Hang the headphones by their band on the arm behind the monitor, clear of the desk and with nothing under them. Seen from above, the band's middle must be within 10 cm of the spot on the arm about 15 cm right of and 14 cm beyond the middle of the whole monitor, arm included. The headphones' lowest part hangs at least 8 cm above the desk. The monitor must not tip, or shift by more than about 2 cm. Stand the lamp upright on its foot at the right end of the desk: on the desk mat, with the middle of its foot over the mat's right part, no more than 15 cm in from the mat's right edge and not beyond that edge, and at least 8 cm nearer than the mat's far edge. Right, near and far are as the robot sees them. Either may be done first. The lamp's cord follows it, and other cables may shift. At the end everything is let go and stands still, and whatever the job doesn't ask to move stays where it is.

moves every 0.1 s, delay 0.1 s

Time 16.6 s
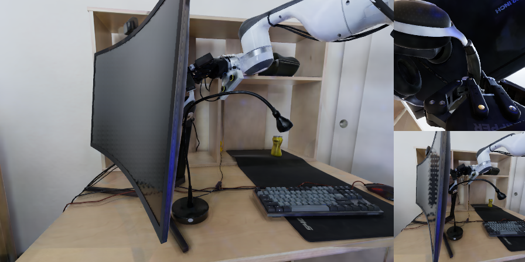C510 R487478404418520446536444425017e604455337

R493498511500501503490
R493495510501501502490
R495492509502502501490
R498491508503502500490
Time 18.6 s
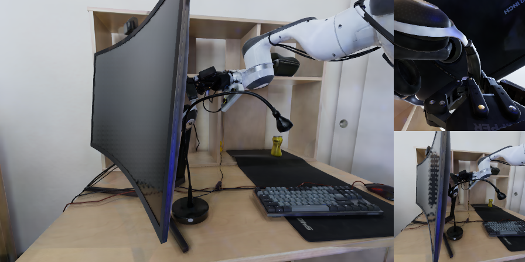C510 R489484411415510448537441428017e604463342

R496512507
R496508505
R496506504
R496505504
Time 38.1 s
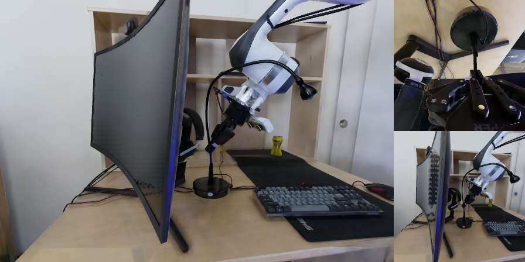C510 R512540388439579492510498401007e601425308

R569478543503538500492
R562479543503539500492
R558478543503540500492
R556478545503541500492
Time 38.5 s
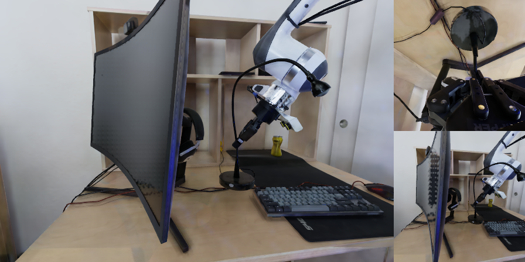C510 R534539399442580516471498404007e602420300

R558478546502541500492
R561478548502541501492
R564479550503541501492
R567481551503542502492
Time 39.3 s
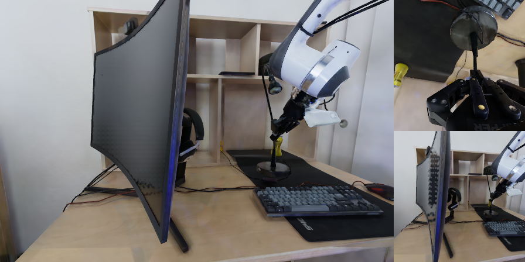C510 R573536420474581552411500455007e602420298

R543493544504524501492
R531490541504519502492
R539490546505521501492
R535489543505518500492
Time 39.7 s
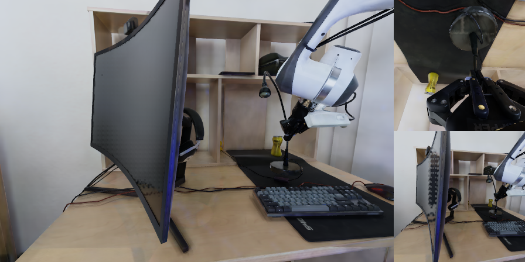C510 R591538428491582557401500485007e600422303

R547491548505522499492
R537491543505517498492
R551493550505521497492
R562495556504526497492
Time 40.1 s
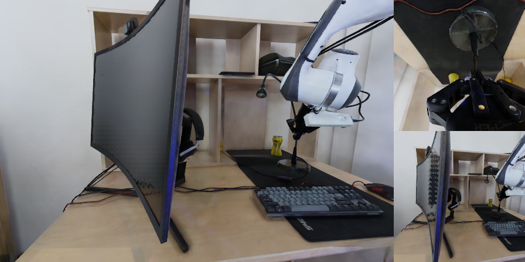C510 R603538433502581558400498505007e595424306

R576496561503531496492
R583497566503532495492
R575501565503529494492
R566506562503525493492
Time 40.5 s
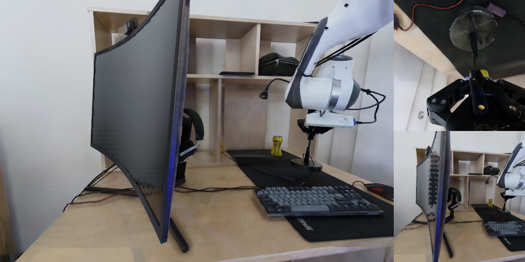C510 R623540441518582555407496536007e586431314

R543519552502516493492
R525529543502509494492
R510530534502503495492
R504528529502500496492
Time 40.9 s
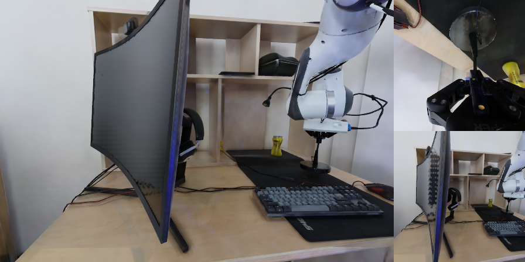C510 R639546450533581549418499557007e579444326

R503519526503498497492
R504511526504497497492
R505501525504497497492
R505500522502497497492
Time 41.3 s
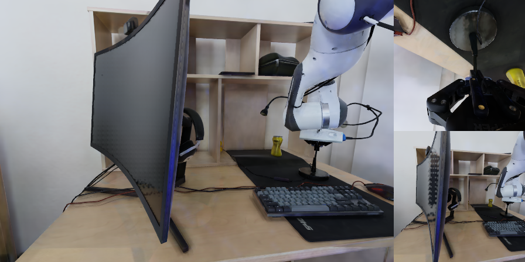C510 R639555452535580548419500559008e578451330

R504500520502497497492
R503500519502497497492
R503500518502497497492
R504500518502497497492
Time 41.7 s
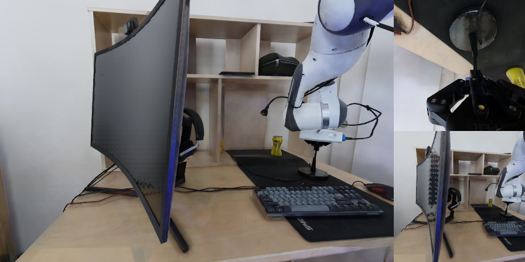C510 R639555453535580548419500559008e578452331

R503500517502497497492
R502500514501497498492
R501500509500498498492
R500500505
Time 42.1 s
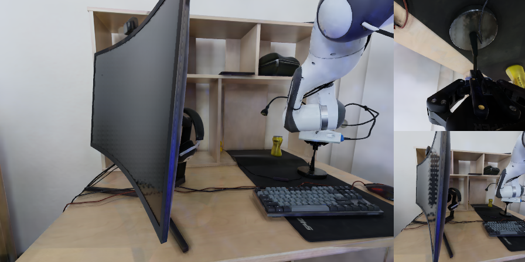C510 R640555457535579550418500558008e579454333

hold
R499500498
R499500497
R499500496
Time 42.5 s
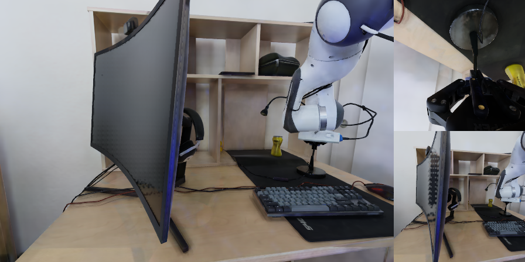C510 R640555459536578551418500557007e579455333

R499500496
R499500496
R499500496
R499500496
R499500496
R499500496
R499500496
R499500496
R500500497
R500500497
R500500497
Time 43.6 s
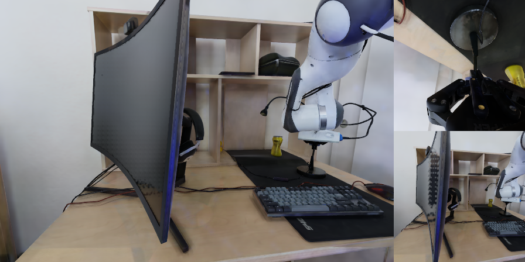C510 R640555458536579550418501557007e579455333

R500500498
R500500498
R500500498500500501540
R500500498500500501540
R500500498500500501540
R499502499500500501533
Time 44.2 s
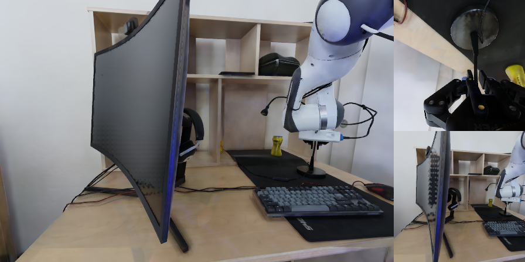C510 R640555458536579550418501557023e579455333

R498503500500500501524
R498504500500500500515
R498503501500500500505
R498503501
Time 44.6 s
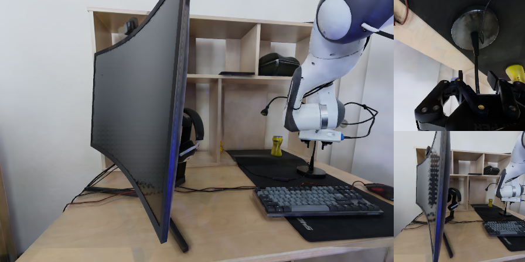C510 R641554457536579550418501557052e579454333

R499502502
R500501502
hold
hold
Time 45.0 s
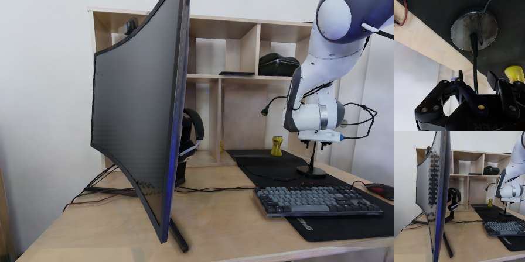C510 R640555457535579550418501557052e579454332

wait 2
R497491496
R493482490
R486467480
R480456469
R475447457
R474444448
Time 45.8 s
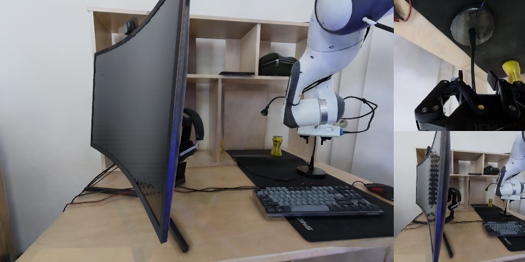C510 R637546455538577552418502557052e575450328

R476450445498500504500
R479457446498500504500
R484469454498500505500
R488478462498500504500
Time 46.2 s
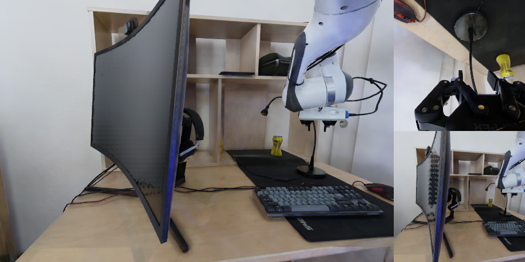C510 R631530444538576552418502557052e569438314

R492489474498500504500
R495495483498500503500
R497498490
R498498494
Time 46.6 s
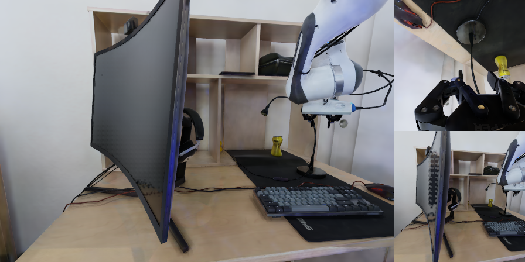C510 R629526437536578551418501557052e569433307

R498497495
R498497496
R498497497
R498498498
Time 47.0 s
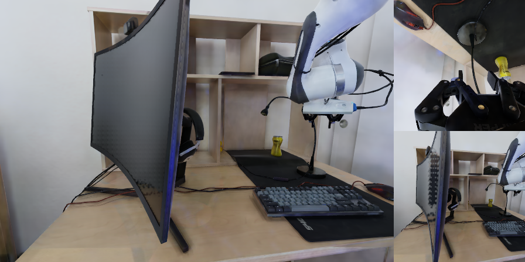C510 R630526436536578551418501557052e569433306

R499499499
hold
hold
hold
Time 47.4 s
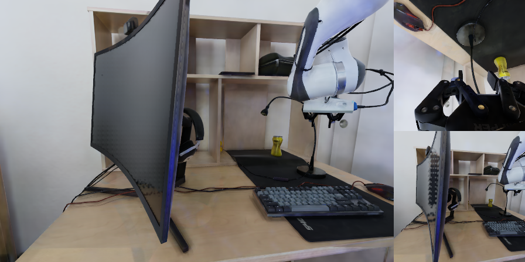C510 R629526436535579551418500557052e570432305

hold
hold
hold
hold
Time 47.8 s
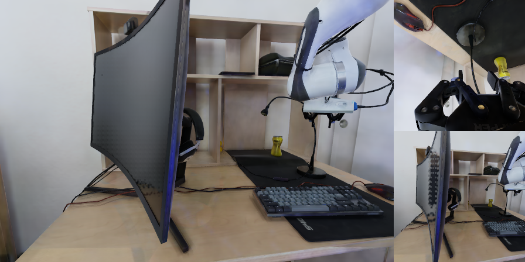C510 R629526436535579551418500557052e570431305

hold
hold
hold
hold
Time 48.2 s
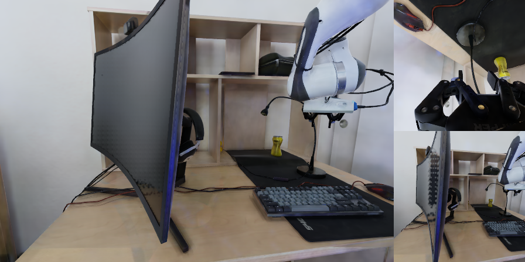C510 R629526436535579551418500557052e570431305

hold
hold
hold
hold
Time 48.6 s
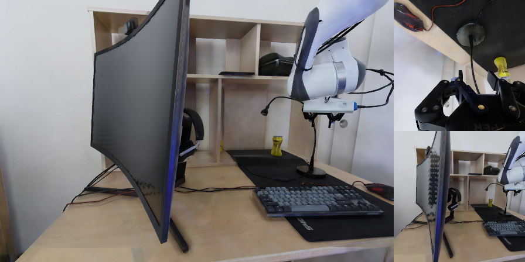C510 R629526436535579551418500557052e570431305

done
